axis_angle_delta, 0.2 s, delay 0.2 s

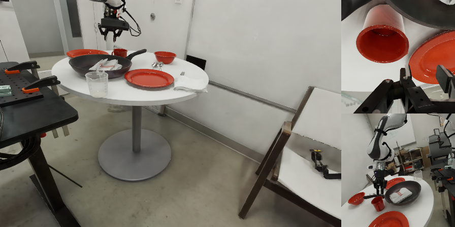R 639 207 143, 18 47 -87, -89 45 5, 42. Camera 15 -763 336, 69 50 -52, 64 -76 11

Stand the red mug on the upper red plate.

position: 1.6 -0.7 -1.0; rotation: -0.09 -0.26 0.96 9.9; gripper: 4.2
